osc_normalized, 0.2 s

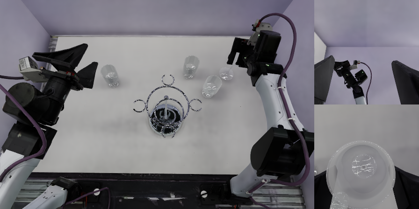R 534 -367 176, 80 -8 -60, -12 -99 -4, 78. L 371 166 403, 97 -25 -1, 1 0 100, 85. Camera 71 -37 850, 35 2 -94, 2 -100 -1

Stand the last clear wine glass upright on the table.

[0.002, 0.002, -0.047, -0.001, 0.000, -0.005, -0.39, 0.000, 0.000, 0.000, 0.000, 0.000, 0.000, -1.00]
